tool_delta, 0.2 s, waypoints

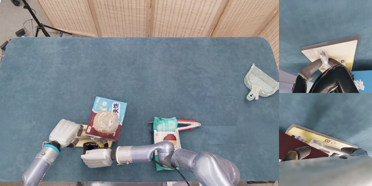R -181 794 98, -33 77 55, -86 0 -51, 61, tips -8 83 130, -21 135 144, -23 82 89, -39 73 79, -55 74 71. L -252 821 132, 46 88 -13, 27 0 96, 10, tips 19 93 110, 44 108 135, 34 79 81, 48 76 68, 58 78 49. Camera 831, 1 92 38, 100 -1 0

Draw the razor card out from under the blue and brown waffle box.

R500500500500500500499t500500500 L499483500500500500490t500500500i500501500
